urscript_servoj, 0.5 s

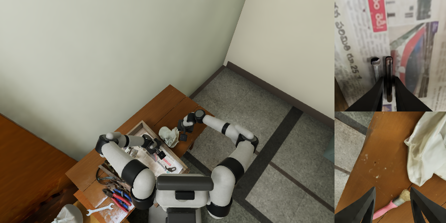R joints -59 35 -70 -94 -34 -27 -70, 418 -48 134, 0 0 -100, 19 98 0, 43. L joints -68 42 -108 -96 -17 9 -40, 317 163 21, -1 0 -100, -69 73 1, 14. Camera -95 44 1244, 51 2 -86, 2 -100 -1
servoj([-1.0266, 0.6169, -1.2271, -1.6327, -0.5998, -0.4725, -1.2301]) # right
rq_move(133) # right
servoj([-1.1936, 0.7243, -1.8855, -1.6717, -0.2956, 0.1573, -0.6946]) # left
rq_move(214) # left

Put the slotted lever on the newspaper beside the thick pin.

rq_move(130) # right
servoj([-1.2637, 0.7699, -1.8946, -1.7843, -0.2381, 0.2269, -0.7198]) # left
rq_move(195) # left
